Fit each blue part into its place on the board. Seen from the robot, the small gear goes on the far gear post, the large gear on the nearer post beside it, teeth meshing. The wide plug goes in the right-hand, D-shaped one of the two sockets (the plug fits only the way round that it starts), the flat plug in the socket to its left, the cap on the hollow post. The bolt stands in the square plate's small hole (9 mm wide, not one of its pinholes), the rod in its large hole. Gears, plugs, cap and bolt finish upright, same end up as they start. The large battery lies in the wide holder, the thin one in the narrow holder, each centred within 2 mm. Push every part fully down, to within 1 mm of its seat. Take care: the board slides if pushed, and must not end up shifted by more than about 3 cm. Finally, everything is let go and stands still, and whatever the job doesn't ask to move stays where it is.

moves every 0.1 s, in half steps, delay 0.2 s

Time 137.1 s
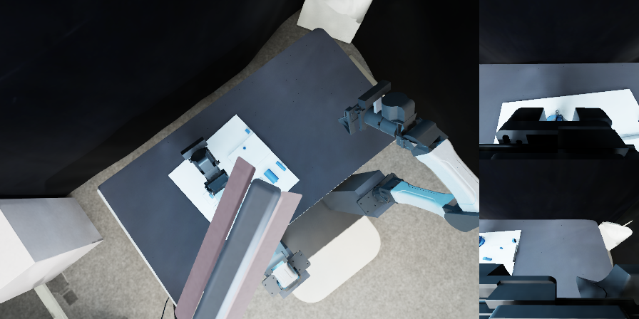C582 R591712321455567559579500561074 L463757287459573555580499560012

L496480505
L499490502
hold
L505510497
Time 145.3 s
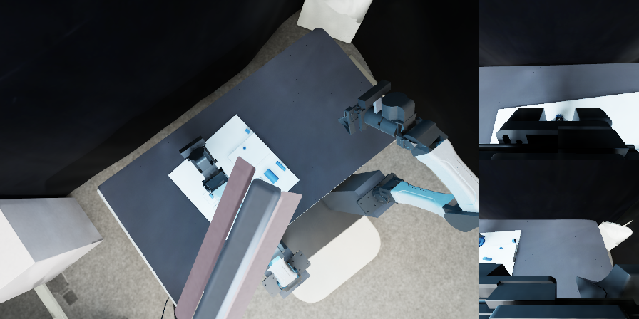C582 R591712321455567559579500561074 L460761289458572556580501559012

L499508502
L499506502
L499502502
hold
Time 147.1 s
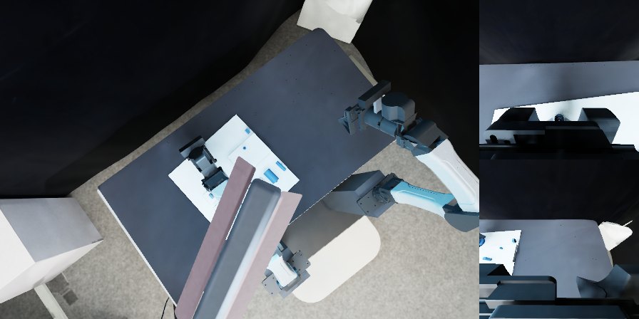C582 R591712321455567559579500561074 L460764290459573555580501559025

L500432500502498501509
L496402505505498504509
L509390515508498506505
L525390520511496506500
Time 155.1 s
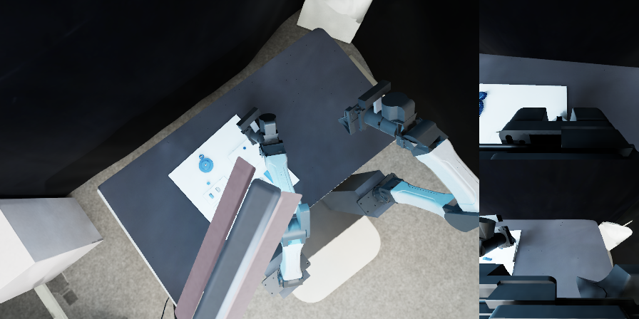C582 R591712321455567559579500561074 L506762317447567552571500571009

L502424491
L496422469
L490424449496502499491
L478436421
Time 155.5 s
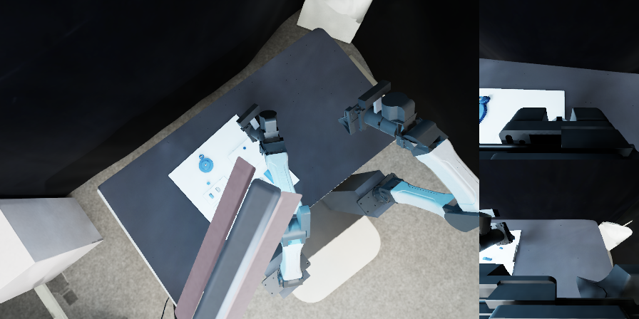C582 R591712321455567559579500561074 L506756319447566554571499571009

L468448401
L460466389
L460478395
L461482398506506499491
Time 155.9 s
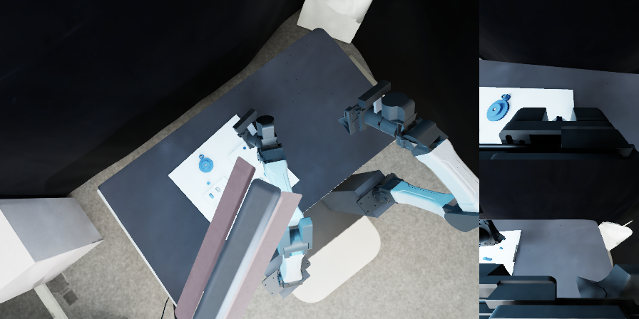C582 R591712321455567559579500561074 L502749308446567551570502572009

L461478398510508500491
L458470395514510501491
L453466395516510502491
L452466396515510504491
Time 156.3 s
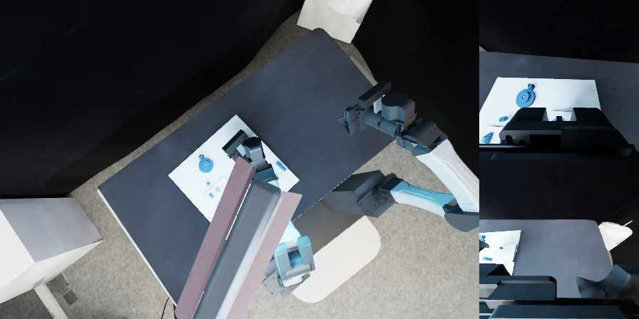C582 R591712321455567559579500561074 L494751289447570547569504572009

L455470399515512504491
L465478406512512504491
L471484414510514503491
L479496433509514502491
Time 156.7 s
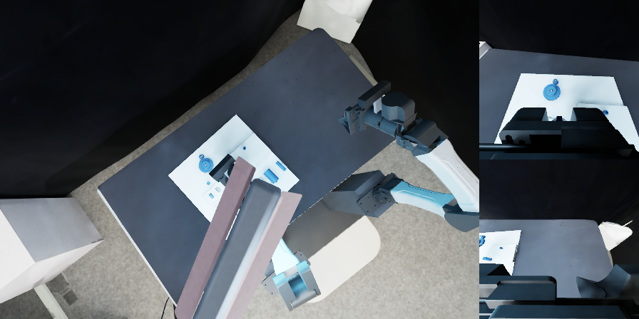C582 R591712321455567559579500561074 L483748269445568549568502573009

L488508447509514502491
L499528469507512501491
L508542483507512501491
L508540496507510501491
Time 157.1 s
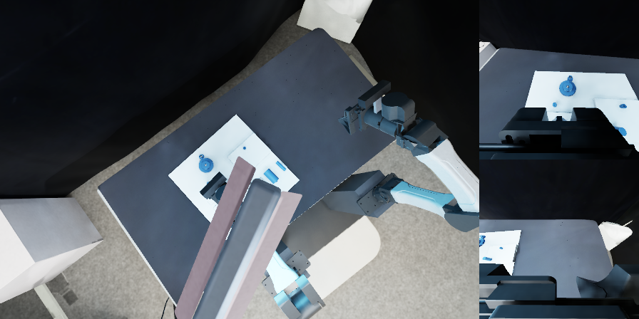C582 R591712321455567559579500561074 L477749257445567551569502572009

L506542499507508501491
L504540501506506499491
L508542496
L511532493
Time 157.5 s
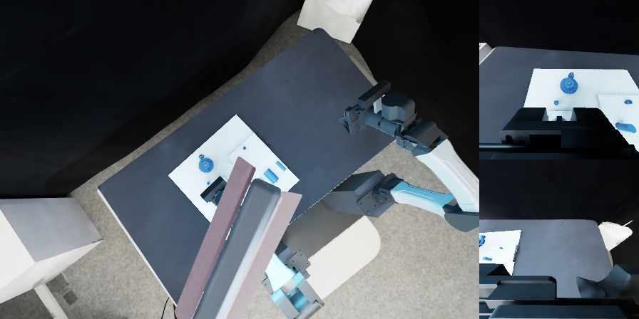C582 R591712321455567559579500561074 L476753256446565554571501570009

L511522493
L511518493
L513520493
L515522491
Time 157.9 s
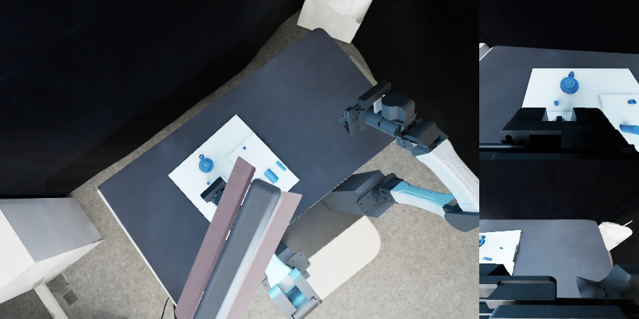C582 R591712321455567559579500561074 L476756257446564555572501570009

L515522491
L513520490
L508512493
L502504497
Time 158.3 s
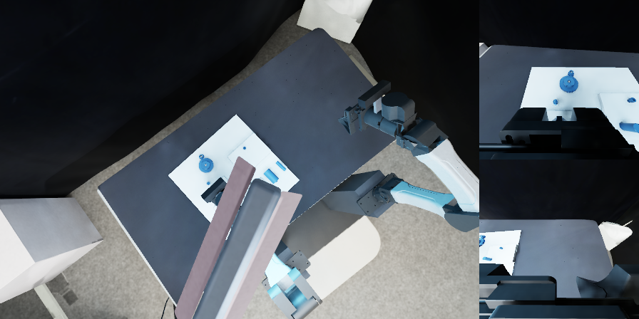C582 R591712321455567559579500561074 L477758256447565555572500569009

hold
hold
hold
hold
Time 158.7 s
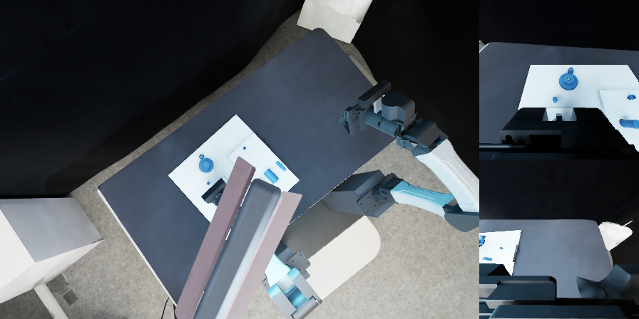C582 R591712321455567559579500561074 L478758256448565556573499569009

hold
L499504502
L499508502498498499491
L499512502
L499514502497500498491
L499510502
L498508503497500498491
